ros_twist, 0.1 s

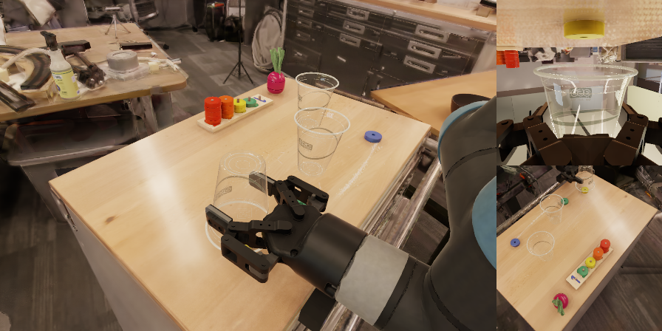R 516 239 89, 100 5 0, -5 100 -1, 74. Camera 332 437 349, 51 -60 -61, -75 -66 4

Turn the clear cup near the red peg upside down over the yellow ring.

twist: {linear: {x: -0.001, y: 0.004, z: -0.071}, angular: {x: 0.00, y: 0.00, z: 0.00}}
gripper: {position: 0.074}
